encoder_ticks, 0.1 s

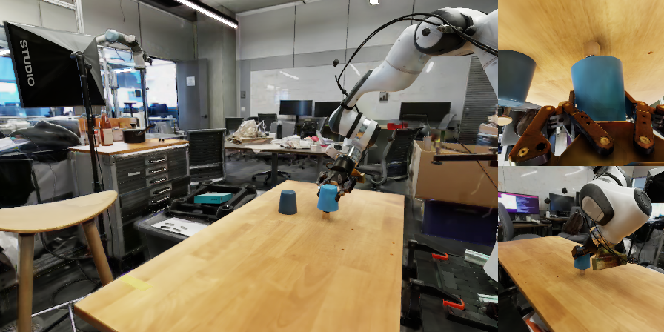R joints -26 26 -9 -119 53 112 -145, 497 -150 88, 18 71 -68, -97 26 1, 68. Camera 252 812 400, 51 -84 -20, -86 -52 0
1756,2348,1944,695,2654,3317,393,68

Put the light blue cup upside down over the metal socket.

1742,2413,1955,741,2675,3309,365,29
